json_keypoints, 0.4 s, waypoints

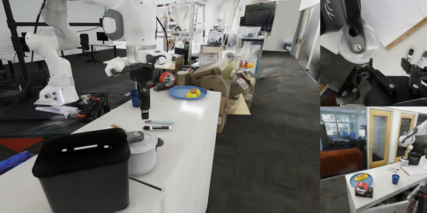R 471 -507 142, 0 1 -100, -11 99 1, 69. Camera 496 -1098 409, 5 92 -38, 100 -5 0
{"arm": {"points": [471.6, -508.2, 261.7, 476.1, -551.3, 141.4, 466.0, -463.1, 142.1]}}

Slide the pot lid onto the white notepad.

{"arm": {"points": [446.4, -593.4, 305.4, 454.8, -636.0, 185.2, 437.7, -549.8, 185.6]}}
